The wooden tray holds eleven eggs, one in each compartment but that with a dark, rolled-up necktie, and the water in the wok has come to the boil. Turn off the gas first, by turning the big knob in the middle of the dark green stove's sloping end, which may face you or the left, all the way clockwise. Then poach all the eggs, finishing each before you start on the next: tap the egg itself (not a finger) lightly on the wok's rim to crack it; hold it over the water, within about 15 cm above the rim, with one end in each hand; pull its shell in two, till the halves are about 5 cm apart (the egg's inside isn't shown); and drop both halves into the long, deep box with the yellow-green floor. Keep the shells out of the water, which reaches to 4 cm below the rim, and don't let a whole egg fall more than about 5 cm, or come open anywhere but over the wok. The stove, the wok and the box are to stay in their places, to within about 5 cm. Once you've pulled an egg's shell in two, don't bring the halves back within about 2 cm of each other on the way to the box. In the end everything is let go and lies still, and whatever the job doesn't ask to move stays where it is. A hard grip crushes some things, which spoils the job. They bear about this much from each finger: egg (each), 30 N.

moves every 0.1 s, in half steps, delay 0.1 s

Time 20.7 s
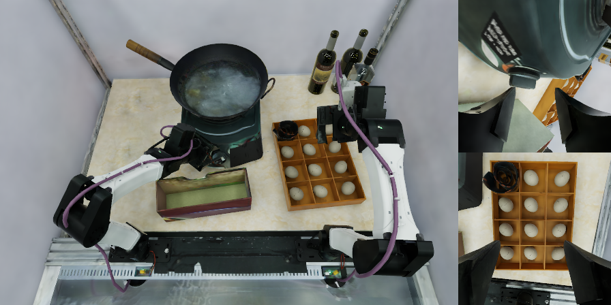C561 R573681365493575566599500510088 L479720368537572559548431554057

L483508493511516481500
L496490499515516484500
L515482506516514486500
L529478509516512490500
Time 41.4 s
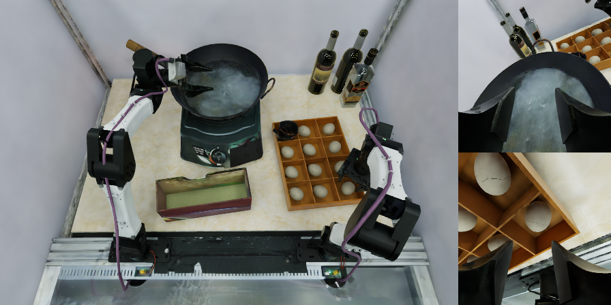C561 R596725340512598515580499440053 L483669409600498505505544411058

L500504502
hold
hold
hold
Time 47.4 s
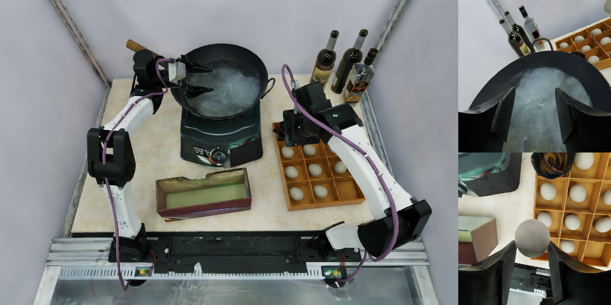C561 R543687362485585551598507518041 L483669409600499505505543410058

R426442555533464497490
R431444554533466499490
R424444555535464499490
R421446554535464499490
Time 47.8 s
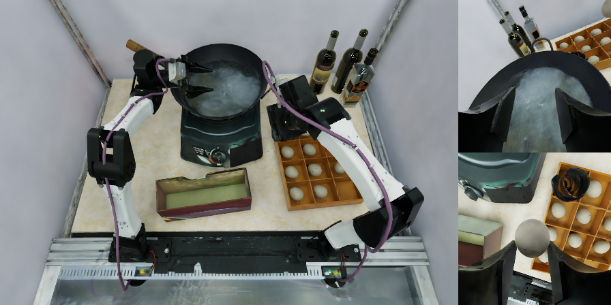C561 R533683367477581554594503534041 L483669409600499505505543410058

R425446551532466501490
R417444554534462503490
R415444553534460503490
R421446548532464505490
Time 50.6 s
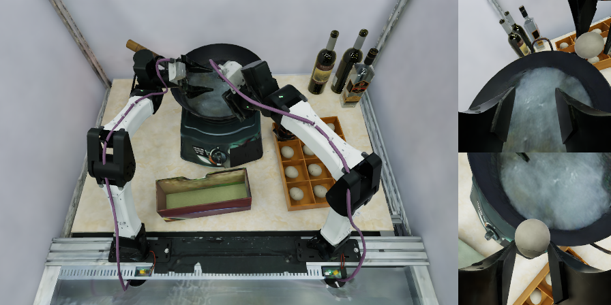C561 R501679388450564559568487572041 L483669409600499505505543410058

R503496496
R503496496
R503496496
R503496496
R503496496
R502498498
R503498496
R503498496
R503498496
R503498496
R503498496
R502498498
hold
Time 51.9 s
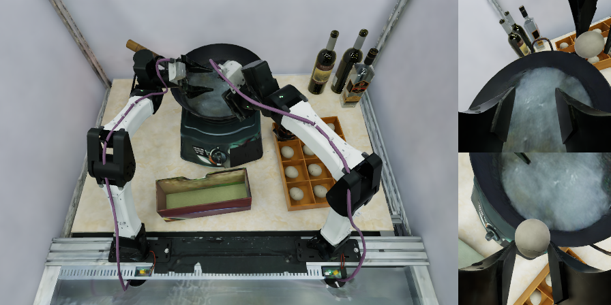C561 R501678388450563559568487572041 L483669409600499505505543410058

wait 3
R500508498
R500512498
R498518498
R498524500498502498490
R500528500
R500534502
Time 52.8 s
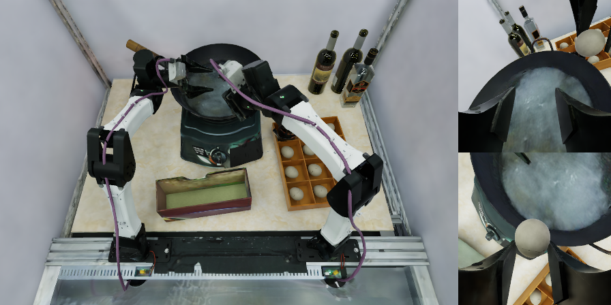C561 R501678388449563559568487572041 L483669409600499505505543410058

R500536502
R497532504
R497528504
R497526506
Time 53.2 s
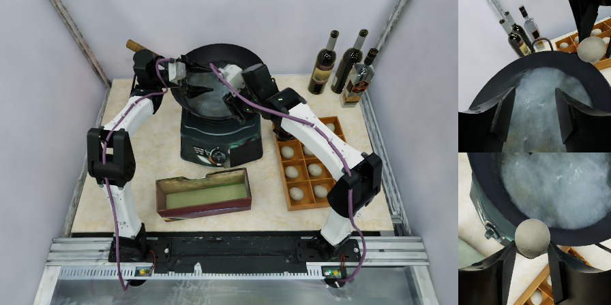C561 R501682387450564558568487573041 L483669409600499505506543410058

R499526504
R499528504
R499528504
R499528504
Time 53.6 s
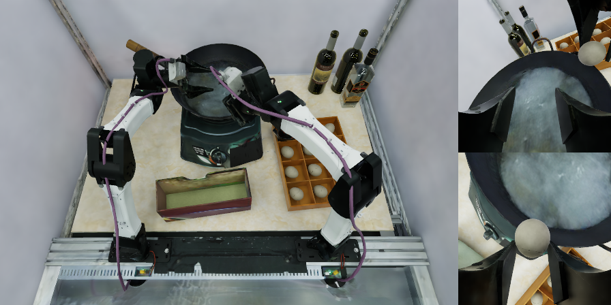C561 R501684387450564558568487572041 L483669409600499505506543410058

R499528504
R500528502
R500526502
R500528502
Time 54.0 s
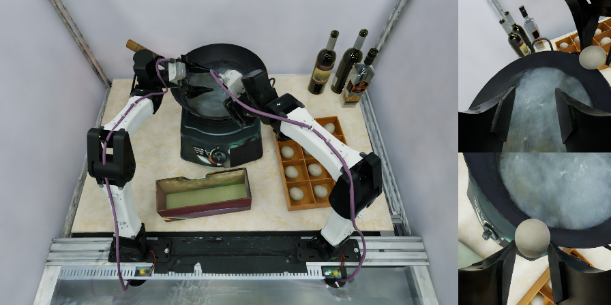C561 R501686387450564558568487572041 L483669409600499505506543410058

R500534500
R500536500
R500542500
R500548498
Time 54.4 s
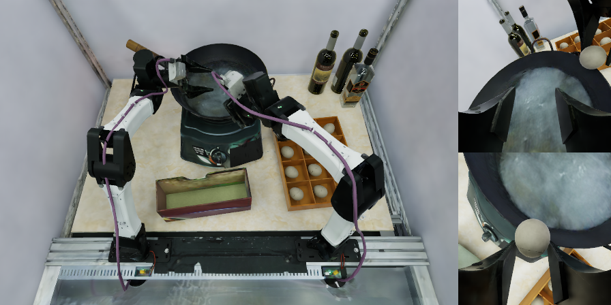C561 R501686387449562560568486572041 L483669409600499505506543410058

R502552498495502495490
R502556498495502495490
R503562496493502493490
R500500500500500500490
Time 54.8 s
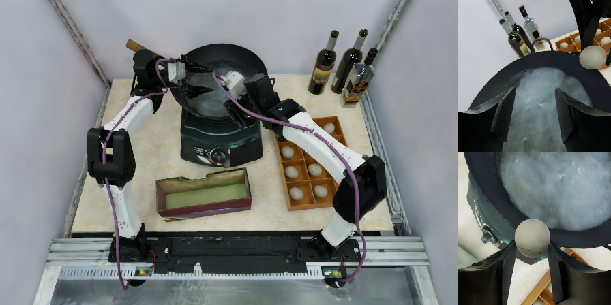C561 R501686387448560561568486572041 L483669409600499505506543410058

hold
hold
hold
R496486510507488493490
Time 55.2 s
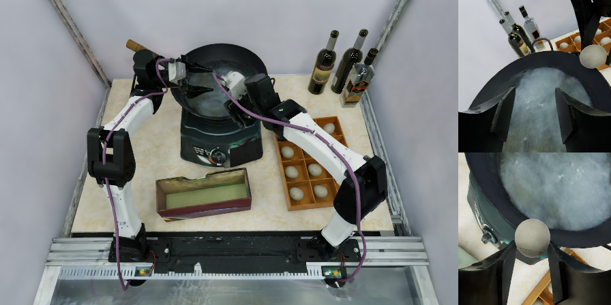C561 R501686387448559561568486572041 L483669409600499505506543410058

R493468517516476486490
R489458531525464482490
R486466540528458476490
R488496553525456472490
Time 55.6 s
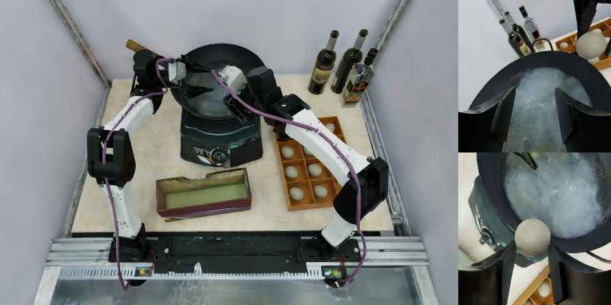C561 R500676389443555561560477576041 L483669409600499505506543410058

R489522559523456467490
R486534563523454467490
R484536562523454467490
R480530562525454470490
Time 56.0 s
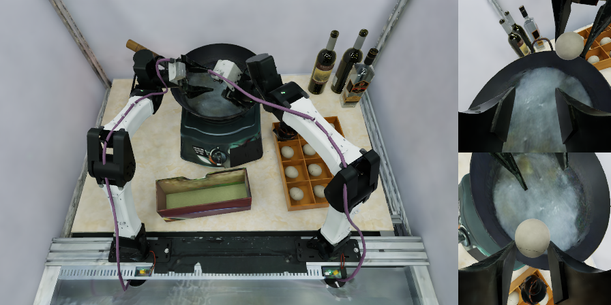C561 R498674397438553557541460582041 L483669409600499505506543410058

R481526556522458473490
R485528546518464477490
R489530529511474483490
R492532523506478485490
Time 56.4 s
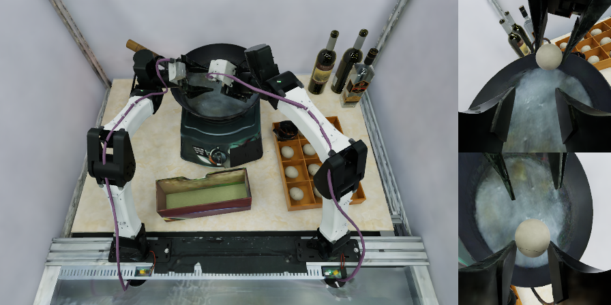C561 R496674406434553553522447582041 L483669409600499505506543410058

R493532521504480486490
R492530525504482488490
R494534525504482488490
R494540523502484488490
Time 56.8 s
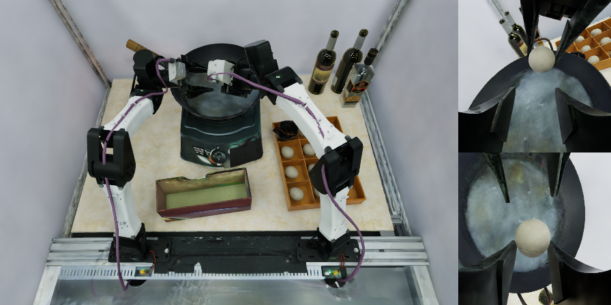C561 R495673408432553550513441580041 L483669409600499505506543410058

R494538523502484488490
R493536521502486490490
R496536515499490492490
R496536510497492493490
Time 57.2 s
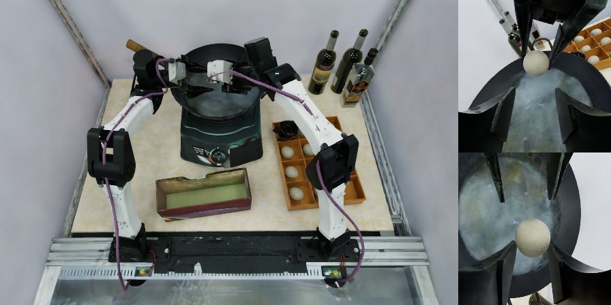C561 R494673411431554548506438578041 L483669409600499505506543410058

R499536508495494495490
R497534508494496497490
R499536508494498497490
R499536508492498497490
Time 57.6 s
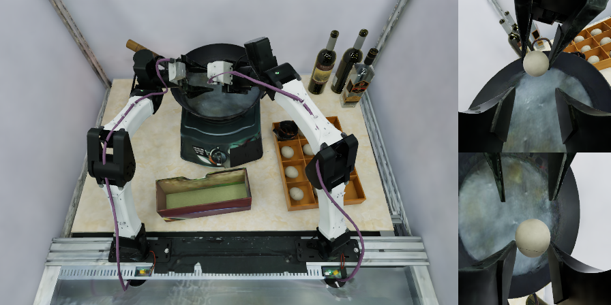C561 R494673411430554547504437578041 L483669409600499505506543410058

R499534508494498497490
R499528506494498497490
R500514502
hold
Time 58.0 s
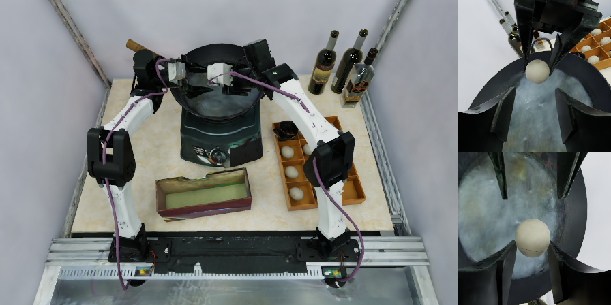C561 R494678412431556545503439579041 L483669409600499505506543410058

R499494496
R501492496
R500492498
R500492498
R500492498
R500492498
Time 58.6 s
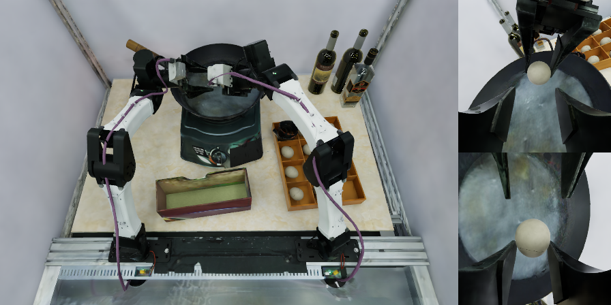C561 R494679412431557544502440580041 L483669409600499505506543410058

R500492500
R500492500
R500492500
R500494500
R500496498
R500496498
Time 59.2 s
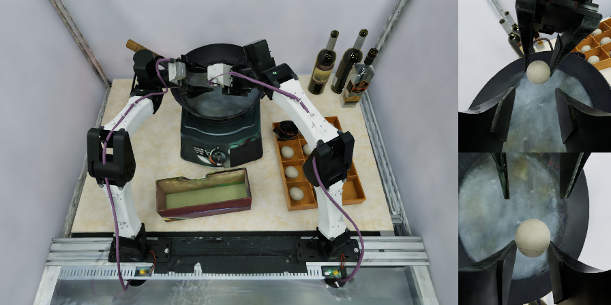C561 R494678412431557545502440580041 L483669409600499505506543410058

R500496498
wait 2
L508502499
L518504499
L529506498
L535506499
L541508498
L537508498
L532510501
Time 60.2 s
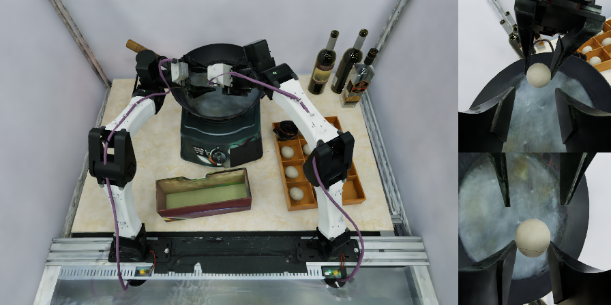C561 R494678412431557545502440580041 L485670409600498506506543410058

L528508502
L530506503
L533504499
L535502497
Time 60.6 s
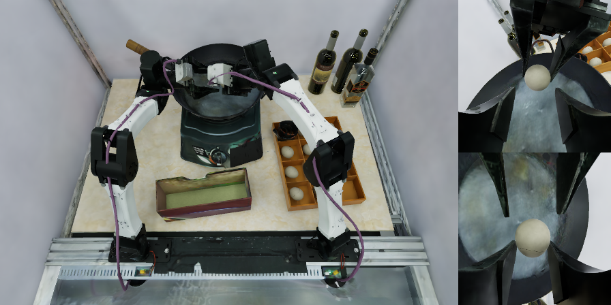C561 R494678412431556545502440580041 L487671410600499506506543410058

L529502498
L522502501
R500504502 L516502501
R500504502 L514502500
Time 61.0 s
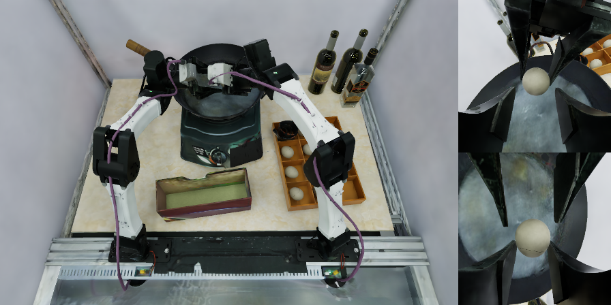C561 R494677412430556545503439579041 L490671410600499506506543410058

R500504502 L514500498
R500504502 L514502498
R500504502 L512502498
R500504502 L511502498
R500504502 L504500501
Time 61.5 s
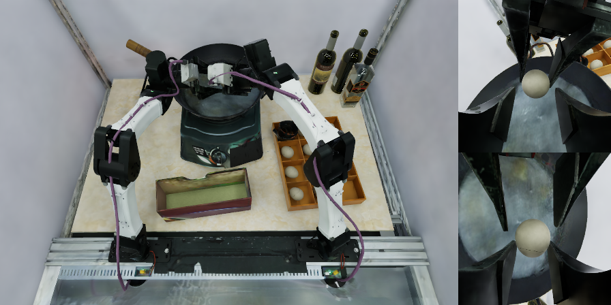C561 R494677412430556545503439579041 L491671410600499506506543410058

R498504500
R498504500
hold
R502504502
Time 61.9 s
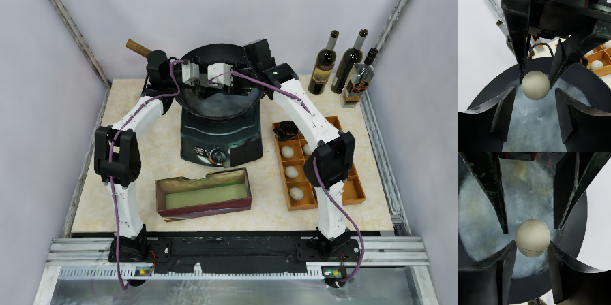C561 R494677412430556545503439579041 L492671410600499506506543410058

R502504502
R500504502
R498504500
hold
hold
R502504502
R500504502
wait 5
L500500498500500500492
L500500498500500500492
L500500498500500500484
L500500500500500500484
L500500500500500500484
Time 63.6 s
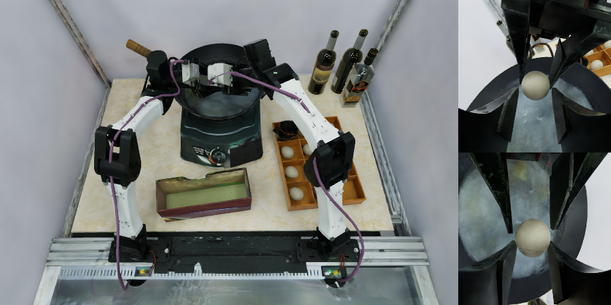C561 R494677412430556545503439579041 L492671410600499506506543410044

L500500500500500500489
R500504500 L500500500500500500491
R500504500 L500500500500500500492
R500504500 L500500500500500500492
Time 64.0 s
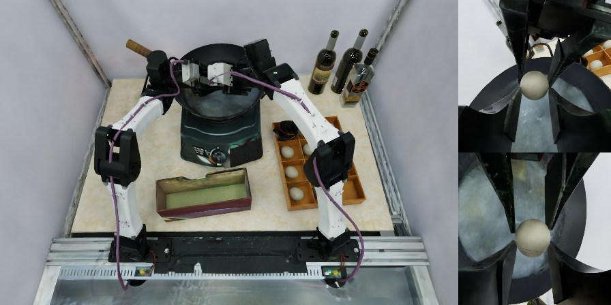C561 R494677412431556545503439579041 L492671410600499506506543410039

R504504501 L494496499
R508504501 L492492497
R514504504 L485486494
R519504505 L481480491
R525506506 L476474488
R531506509 L470468487
R537506512 L462462486
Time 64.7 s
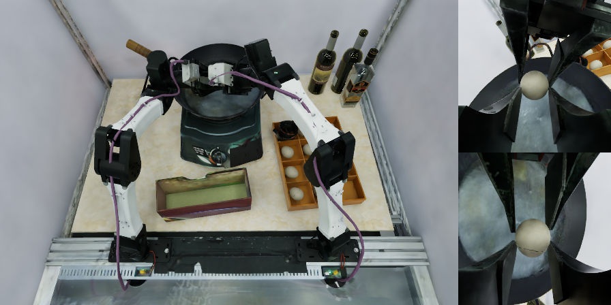C561 R494677412430555544502439579041 L492671409600499506506543410039

R542504515 L456456485
R544504489494514497490 L448454457500498502490
R546506463488524496490 L442454430499496506490
R534502449488524496490 L456460418499498506500
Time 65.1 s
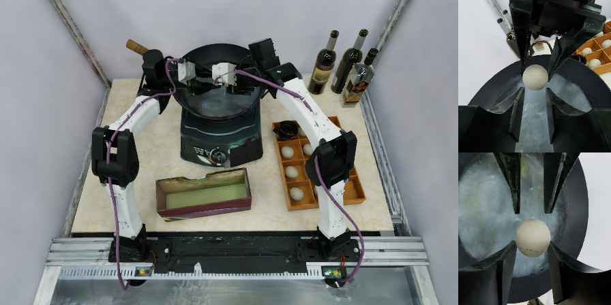C561 R498680413430557543502441581041 L487670409600500508507540409029

R514470427489526502490 L471464402501500506500
R500500500500500500490 L500500500500500500500
R500500500500500500490 L500500500500500500500
R504510515 L503504517
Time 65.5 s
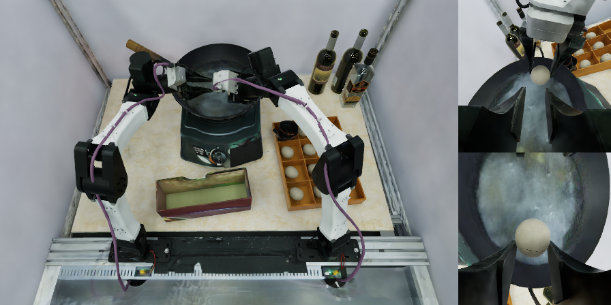C561 R500683406435562544505446584041 L483665401600501509508542410028

R507508507 L499502496
R504496501 L500490490
R502496500 L500490490
R494484509504498501490 L498496500502504498530
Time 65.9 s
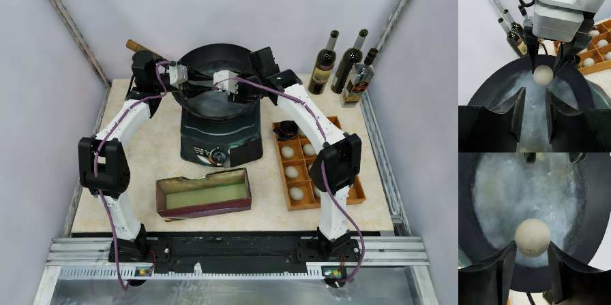C561 R500685407435563543505447585041 L483667403599502510508541409028

R487472516508498501490 L497500508505504497530
R485470516508498501490 L496500510507504497523
R483470518508498499490 L496508514507506497500
R484478512506498499490 L494512515504506499500
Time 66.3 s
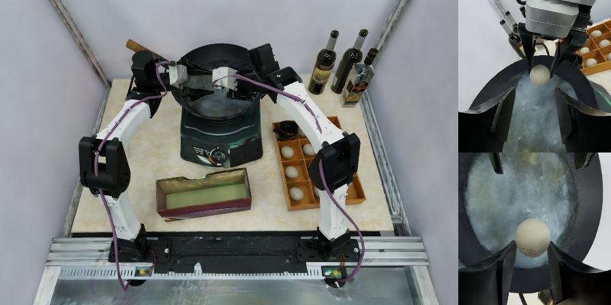C561 R499681409434561545505444583041 L484666404600501510509544410057

R486482514505498497490 L493510517504506499500
R486486510505498497490 L494504515505506497500
R485486508 L494500513507506497500
R485488504505498497490 L494500511505506497500
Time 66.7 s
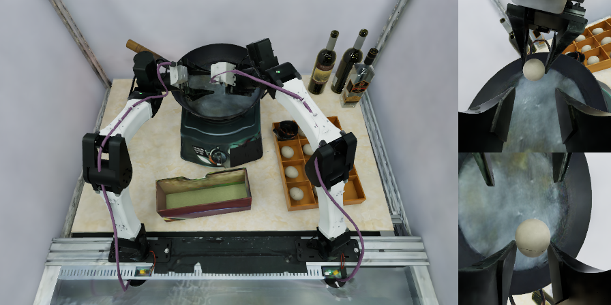C561 R498678412434559547505441581041 L483669406600500509508544411058

R483488503 L492500511504506499500
R484488501 L492500511504506499500
R486492502 L493498507504506499500
R490496498 L495498505
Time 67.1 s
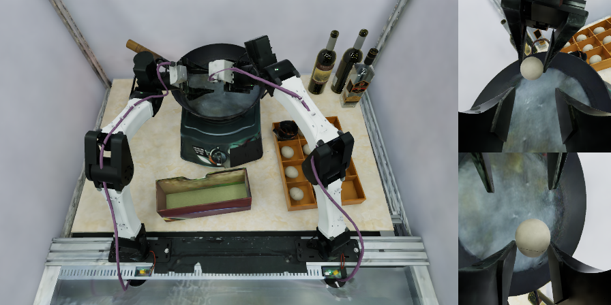C561 R496676414434558547504440580041 L483669408600499508507546411058

R493502495 L496500501
R493502495 L496498501
R492500497 L496498501
R492498497 L496500501
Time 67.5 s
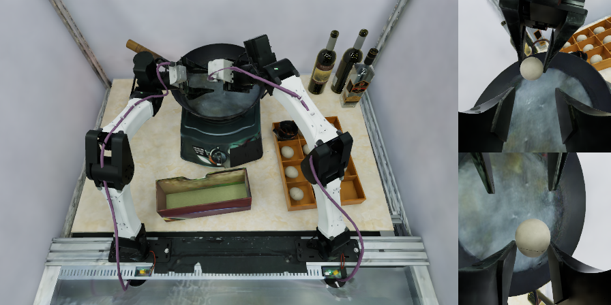C561 R496676414434559547504440580041 L483669408600498507507547412058

R492500497 L496500501
R494500497 L496502501
hold
hold
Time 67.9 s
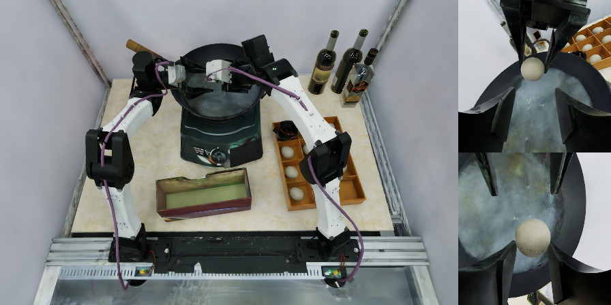C561 R495676413434559547503440580041 L482669408600498506506547412058

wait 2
L510500502
L522498503
L534498505
L541500507
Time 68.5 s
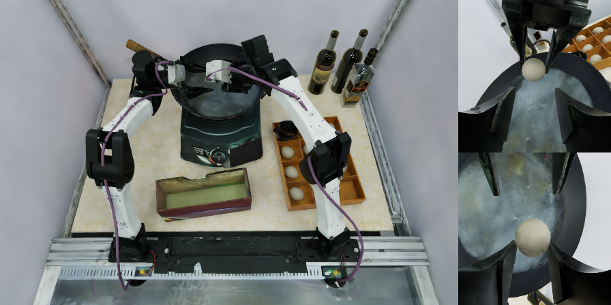C561 R495676413435559547503440580041 L482668409600498505506548412058

L548504506
L542506505
L534508505
L527506506
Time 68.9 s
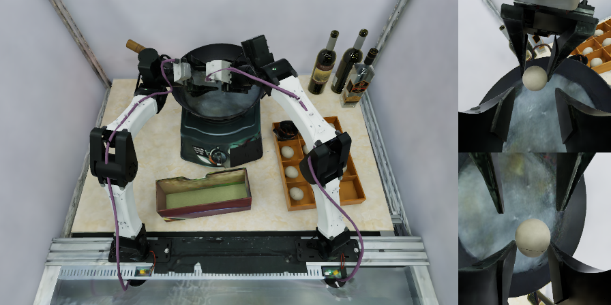C561 R495676413435559547503440580041 L487668409600498504504547412058

L529504507
L534504505
L536504504
L534504503
